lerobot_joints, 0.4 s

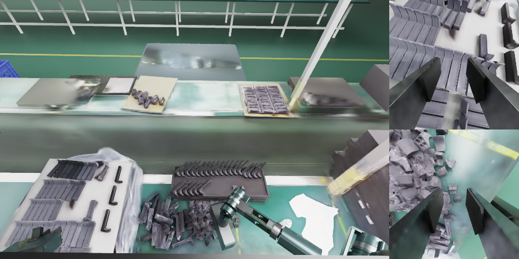R joints -80 85 38 -78 10 80 123, 305 -110 97, 0 -1 -100, -96 -29 0, 30. L joints -40 -95 77 -119 -18 30 8, 283 554 179, 64 8 -76, 21 -97 7, 34. Torso joints 392. Base. Camera 109 2 1003, 66 0 -75, 1 -100 1
{"right_j1.pos": -80.4, "right_j2.pos": 85.2, "right_j3.pos": 37.6, "right_j4.pos": -77.7, "right_j5.pos": 10.4, "right_j6.pos": 80.4, "right_j7.pos": 123.0, "right_grip.pos": 38, "left_j1.pos": -39.8, "left_j2.pos": -94.6, "left_j3.pos": 76.5, "left_j4.pos": -119.0, "left_j5.pos": -17.9, "left_j6.pos": 29.6, "left_j7.pos": 7.9, "left_grip.pos": 43, "t1.pos": 392.0, "forward.pos": 0.0, "left.pos": 0.0, "turn_left.pos": 0.0}

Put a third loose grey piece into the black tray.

{"right_j1.pos": -80.6, "right_j2.pos": 85.9, "right_j3.pos": 37.8, "right_j4.pos": -74.5, "right_j5.pos": 9.9, "right_j6.pos": 77.6, "right_j7.pos": 122.9, "right_grip.pos": 37, "left_j1.pos": -39.8, "left_j2.pos": -94.6, "left_j3.pos": 76.5, "left_j4.pos": -119.0, "left_j5.pos": -17.9, "left_j6.pos": 29.6, "left_j7.pos": 7.9, "left_grip.pos": 43, "t1.pos": 392.0, "forward.pos": 0.1, "left.pos": 0.0, "turn_left.pos": 0.0}
